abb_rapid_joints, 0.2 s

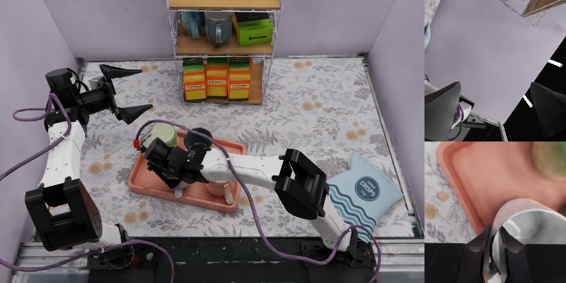R joints 68 123 100 -30 9 14, 212 181 84, 36 49 -80, 79 -62 -2, 8. L joints 15 82 66 -14 72 -93, 349 220 327, 51 -85 -16, 52 15 84, 90. Camera -185 26 975, 50 2 -86, 0 -100 -3
T_ROB_R: MoveAbsJ [68.3,122.9,99.6,-30.2,8.9,14.4], vmax, fine, tool0;
T_ROB_R: g_MoveTo 7.6;
T_ROB_L: MoveAbsJ [15.0,81.7,65.6,-13.7,72.3,-93.1], vmax, fine, tool0;
T_ROB_L: g_MoveTo 90.4;

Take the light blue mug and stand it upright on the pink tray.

T_ROB_R: MoveAbsJ [68.3,123.3,99.9,-30.6,8.9,14.5], vmax, fine, tool0;
T_ROB_R: g_MoveTo 0.0;
